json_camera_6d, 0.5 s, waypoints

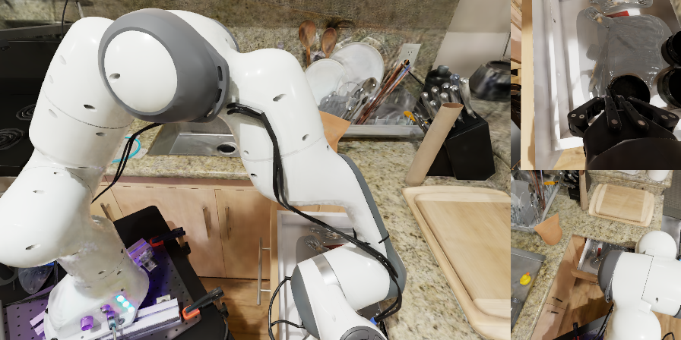R 172 369 659, 10 39 92, 98 13 -16, 8. Camera 764, 0 -77 -64
{"arm": {"position": [0.172, 0.369, 0.659], "rotation": [0.182, -0.912, 0.368, 0.978, 0.129, -0.162], "gripper": 0.008}}

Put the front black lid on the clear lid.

{"arm": {"position": [0.156, 0.296, 0.627], "rotation": [0.109, -0.918, 0.380, 0.992, 0.080, -0.093], "gripper": 0.000}}
